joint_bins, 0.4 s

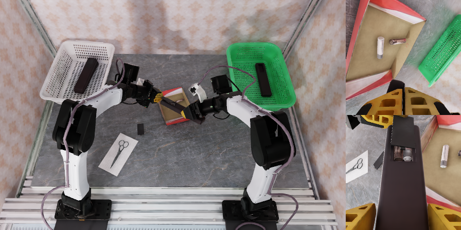R joints 15 107 69 -23 -46 -12, 371 -75 104, 13 78 -61, 68 -51 -52, 47. L joints -16 119 84 -16 38 -76, 446 29 101, 25 -74 -62, 59 -39 71, 1. Camera -140 -20 981, 49 0 -87, 1 -100 0

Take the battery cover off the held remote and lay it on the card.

128 127 127 130 128 129 0 134 126 135 115 132 134 0
